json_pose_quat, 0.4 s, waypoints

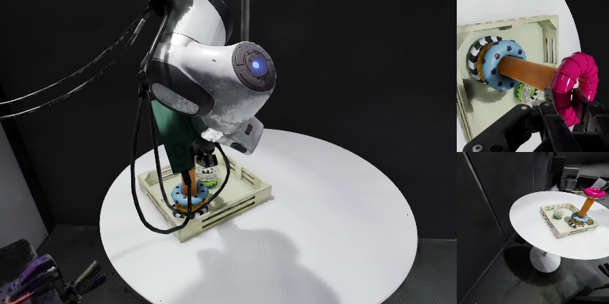R 537 12 226, 19 70 -69, 19 66 72, 26. Camera 183 -475 548, 61 63 -49, 72 -70 -1
{"arm": {"position": [0.537, 0.012, 0.226], "rotation": [0.050, 0.126, 0.910, 0.391], "gripper": 0.026}}

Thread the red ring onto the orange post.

{"arm": {"position": [0.537, 0.014, 0.182], "rotation": [0.050, 0.123, 0.910, 0.393], "gripper": 0.000}}
